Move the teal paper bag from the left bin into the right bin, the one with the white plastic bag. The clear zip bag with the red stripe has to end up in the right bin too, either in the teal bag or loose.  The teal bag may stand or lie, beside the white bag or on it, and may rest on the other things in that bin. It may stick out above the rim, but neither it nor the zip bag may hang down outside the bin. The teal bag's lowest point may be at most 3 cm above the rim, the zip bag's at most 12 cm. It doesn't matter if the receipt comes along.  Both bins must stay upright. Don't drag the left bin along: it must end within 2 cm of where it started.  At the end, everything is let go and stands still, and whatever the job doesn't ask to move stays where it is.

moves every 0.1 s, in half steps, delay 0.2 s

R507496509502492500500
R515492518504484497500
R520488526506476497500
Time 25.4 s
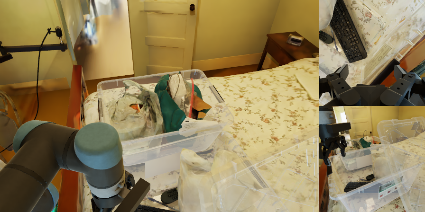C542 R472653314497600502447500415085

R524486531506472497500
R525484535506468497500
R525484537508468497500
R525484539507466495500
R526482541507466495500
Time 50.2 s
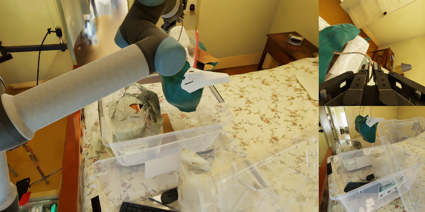C542 R516579452530554579552421534007

R487468465
R487472461
R486476459
R486480457
R486482457500498500493
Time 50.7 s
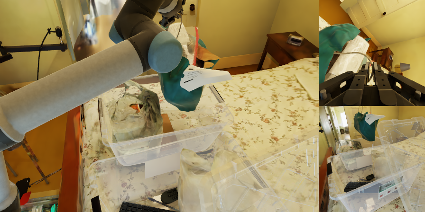C542 R515574447530554579551421534007

R486484459
R486486459
R486488457
R484488456
R484490456
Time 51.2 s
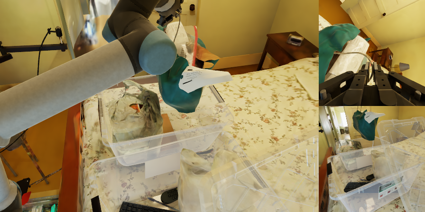C542 R513571441530553579551421534007

R484490454
R484492454
R486492456498498500493
R486494456
R486496456
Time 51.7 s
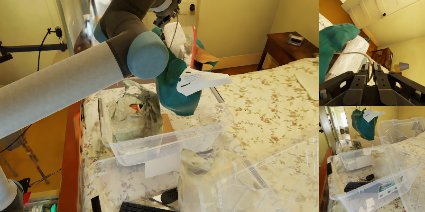C542 R510569434530553579551421534007

R486498456
R484500454
R484500454
R484500454
R486500456
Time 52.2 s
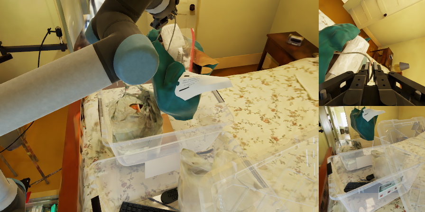C542 R508568427529554579550421535007

R486500456
R486502456
R486502454500498502493
R484502454
R484502454
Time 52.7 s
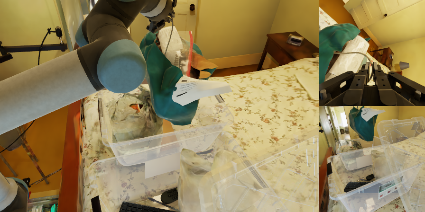C542 R506567420529554579550421535007

R484502454
R486502456
R486504456
R486504456
R486504456
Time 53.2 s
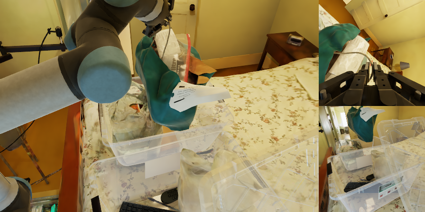C542 R504567413529554579550421536007

R486502454498498500493
R486502454
R484502454
R486502456
R486504456
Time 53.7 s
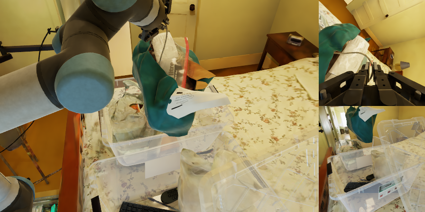C542 R502567406528554579550421536007

R486504456
R486504454
R484504454
R484504454
R484504454
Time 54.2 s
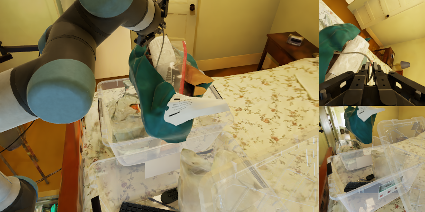C542 R500567399528554579549421537007

R486504456
R486504456500498502493
R486504456
R486504456
R486506454
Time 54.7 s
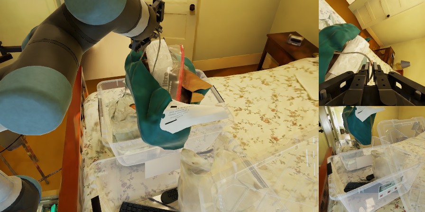C542 R497567393528554579549421537007

R486506454
R486506454
R486506456
R486506456
R486506456500498502493
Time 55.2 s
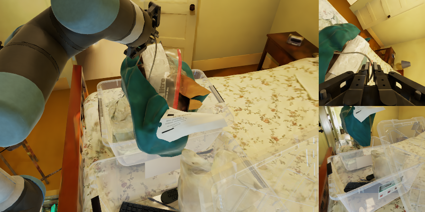C542 R495567386527554579549421537007

R486506456
R486506456
R486506454
R486504454
R486504456
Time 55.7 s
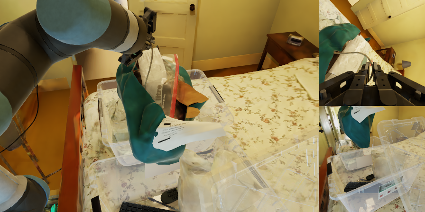C542 R493567379527555579549421537007

R486502456
R486502456500498500493
R486502456
R486502454
R486502454
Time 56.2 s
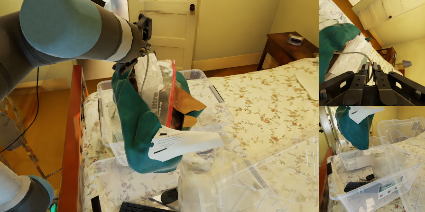C542 R491568372526555580549422538007

R486500454
R486500456
R486500456
R486500456
R486502456
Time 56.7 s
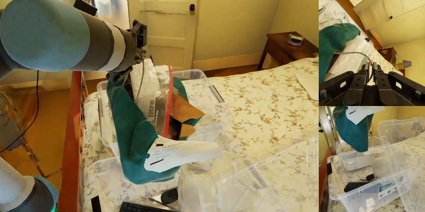C542 R488568365526555580549421538007

R486502456500498500493
R486502454
R486502454
R486502456
R486504456
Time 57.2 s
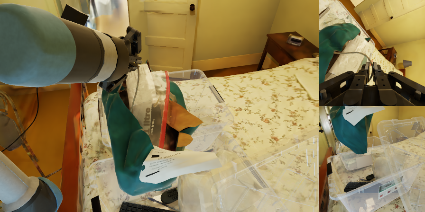C542 R486568358526555580548421538007

R486506456
R486510456
R486512456
R484512456
R484512454
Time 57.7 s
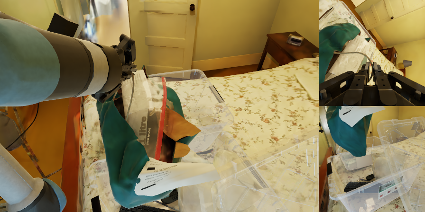C542 R484569351526555580548421539007

R486512457500498502493
R486514457
R486516457
R488520457
R488522455
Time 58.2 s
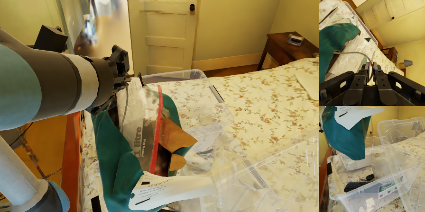C542 R482571345525555580548421539007

R488522455
R488524455
R488522459
R491528463
R491534467
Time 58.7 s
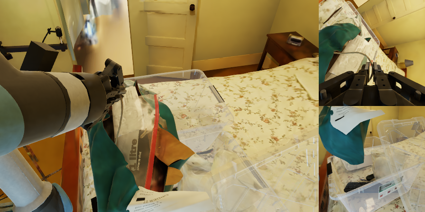C542 R480574338525555580548421539007

R492540471
R492542473
R493544475
R493546475500498502493
R495542476
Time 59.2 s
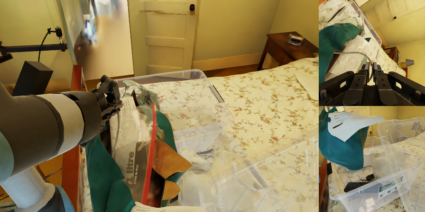C542 R478579334525555580548421539007

R498544482
R502546488
R507548491
R509550493
R511552494
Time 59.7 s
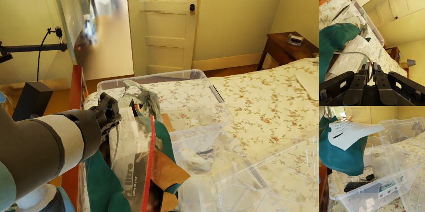C542 R478585331524555580548422540007

R512552496
R510548497
R512548500
R512548502
R514548502
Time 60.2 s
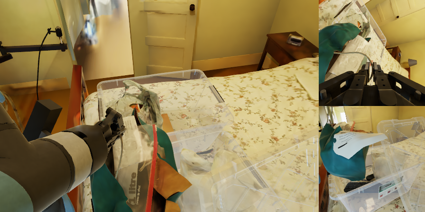C542 R480592330524555580548422540007

R515550504
R515550504
R515550504
R515548504
R513548504
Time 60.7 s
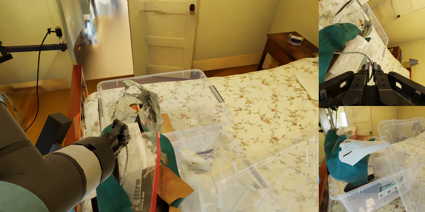C542 R482599330524555580548422540007

R509548505
R507550505
R505552503
R505552503
R505552503
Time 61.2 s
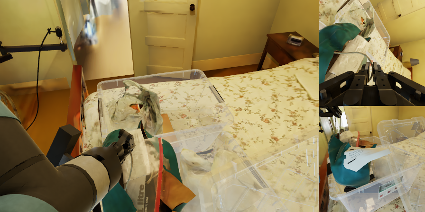C542 R483606331524555580548422540007

R503550504
R503550504
R500550502
R500552502
R500552502
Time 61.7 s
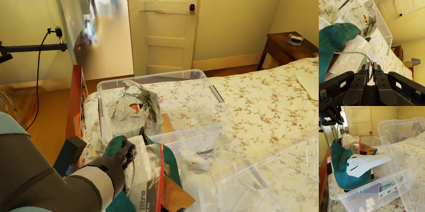C542 R484613331524555580548422540007

R500552502
R500550502
R500548502
R500538502
R500536502
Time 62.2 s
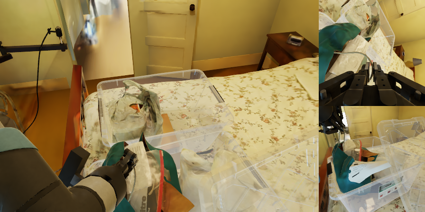C542 R484620331524555580548422540007

R498534502
R499532504
R499532504
R498530502
R500528502
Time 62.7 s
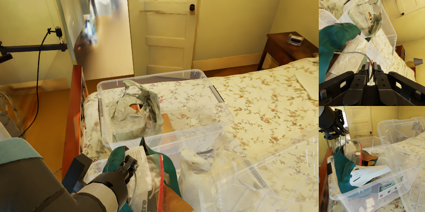C542 R484625331524555580548422540007

R500526502
R500522502
R500520502
R498518502
R498518502
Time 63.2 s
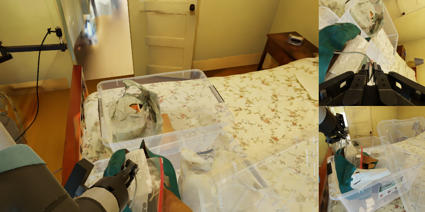C542 R484629331524555580548422540007

R498516502
R500516502
R500514502
R500514502
R500512502
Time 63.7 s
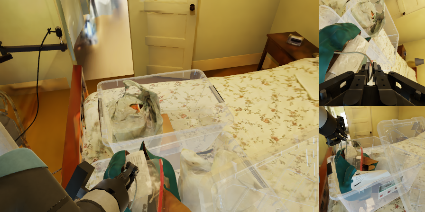C542 R484631331524555580548422540007

R498512502
R498512502
R498512502
R498512502
R500512502
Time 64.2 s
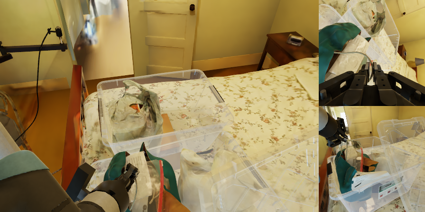C542 R484632331524555580548422540007

R500512502
R500512502
R500512502
R498510502
R498508502
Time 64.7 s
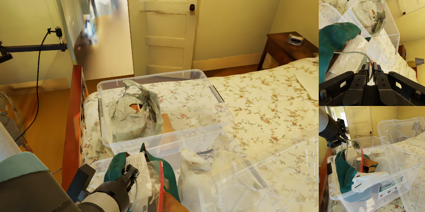C542 R484633331524555580548422540007

R498508502
R498508502
R498508502
R498506502
R498506502
R498506502
R498506502
R498506502
R498506502
R498506502
R498506502
R498506502500500502540
R498506502500500502540
R498506502500500502540
R498506502500500502540
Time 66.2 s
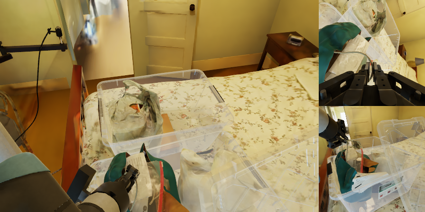C542 R484633331525555580548422540007

R498506502500500502540
R498504502500500502540
R498502500500500500539
R500502500500500500538
R500500500500500500530
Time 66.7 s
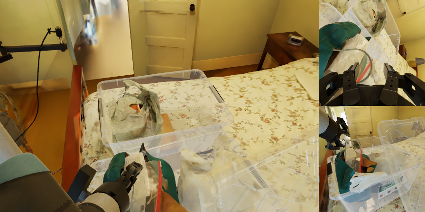C542 R484634331524556580548422540056

R500500500500500500516
hold
hold
hold
hold
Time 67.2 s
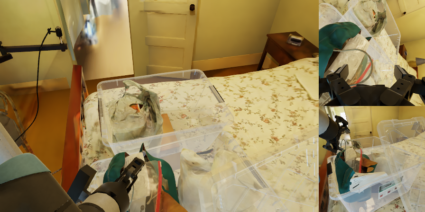C542 R484634331524556580548422540085

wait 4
R497492490
R495484480
R492476473
R491472467
R491470463
R491468461
R491468461
R491472467
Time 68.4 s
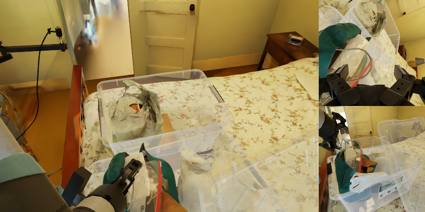C542 R482630327524556580548422540085

R492470469
R492470469
R492466469
R491464467
R491462467
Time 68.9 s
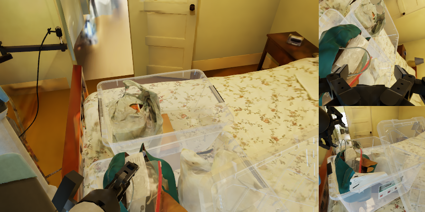C542 R481626322524556580548422540085

R493462467
R493462467
R494466471
R495476478
R498484484
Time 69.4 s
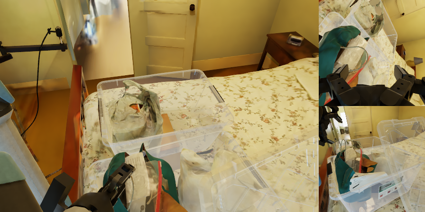C542 R479621318524556580548422540085

R499492490
R501496494
R501498496
R501498496
hold
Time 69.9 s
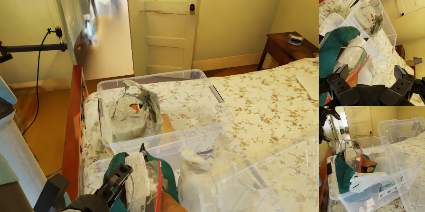C542 R479619316524556580548422540085

hold
hold
hold
hold
hold
hold
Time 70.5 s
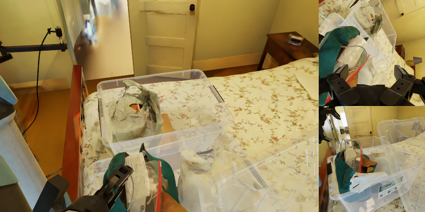C542 R479618316524556580548422540085

hold
hold
hold
hold
hold
